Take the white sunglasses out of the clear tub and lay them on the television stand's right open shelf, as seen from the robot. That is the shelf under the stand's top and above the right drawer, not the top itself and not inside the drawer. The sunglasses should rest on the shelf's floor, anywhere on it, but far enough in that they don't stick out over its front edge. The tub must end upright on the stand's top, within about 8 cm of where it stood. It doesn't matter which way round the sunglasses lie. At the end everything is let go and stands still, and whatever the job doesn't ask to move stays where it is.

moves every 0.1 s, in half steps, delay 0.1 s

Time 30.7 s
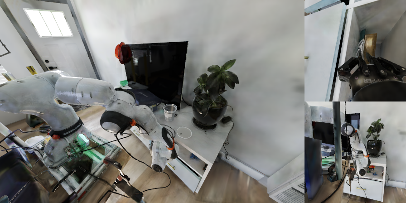C532 R523698396530538588517407534029e460563337

R497504499
R499504498
hold
hold
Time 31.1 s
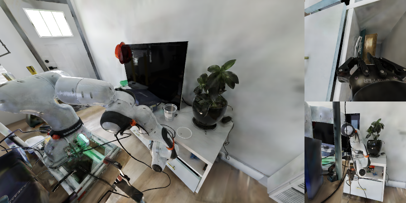C532 R523699396530538587517408534033e460564337

hold
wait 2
R500496488
R502492478
R503488469
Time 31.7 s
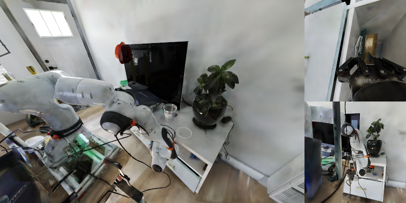C532 R523699395530538587516408535033e460564337

R504482461
R503476460
R500470459
R489462456504498500506e513462482
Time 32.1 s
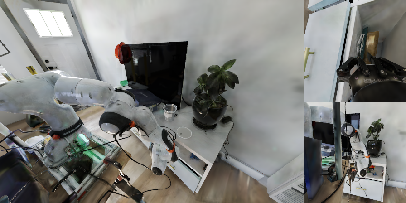C532 R524700390532540586517408536033e460564335

R479458450505496502506e513454477
R458450432505496502517
R444442414505498502512
R433436402505498502521
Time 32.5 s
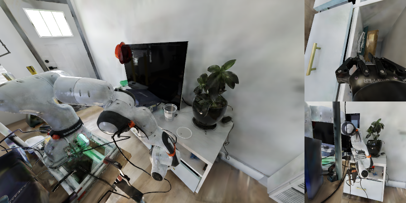C532 R523699382532540586516408537047e460561332

R425430397506498503512
R430432413506496503517
R437434434506496503507
R452442467507496501506
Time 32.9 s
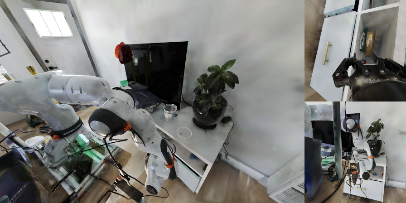C532 R516695366533540585517409537067e461556325

R462450493507494501500
R471458509505494502500
R475464513505494502500
R477466513505494502500
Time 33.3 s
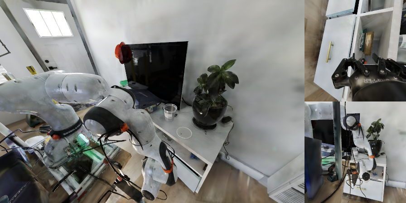C532 R514693362533540585517408536070e461552322

R479466512505494502500
R482470508505496502500
R486478503
R491488500
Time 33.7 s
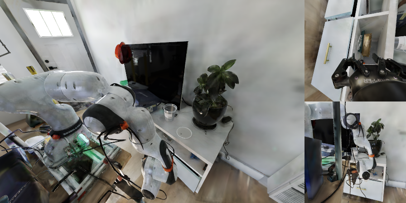C532 R512689364531539587516408535070e462550322

R495496498
R498502496
R501506497
R504506498
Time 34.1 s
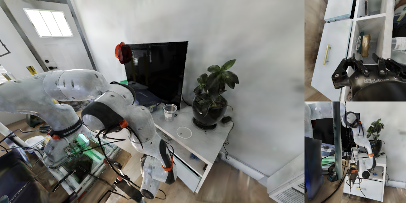C532 R511688364530538587517408535070e462548322

R504506500
R504506503
R504506503
R504506503
R503506501
R503506501
R503506501
R502506499
R502506499
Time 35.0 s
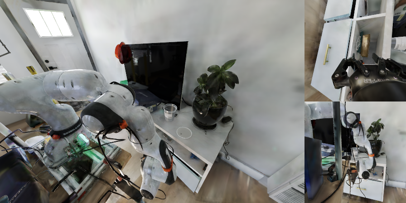C532 R511688364531538587517408534070e462548322

R502504499
hold
hold
hold
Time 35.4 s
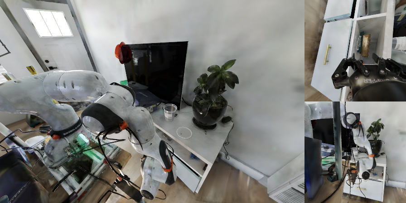C532 R511689364531538587516407534070e462549322

hold
hold
hold
hold
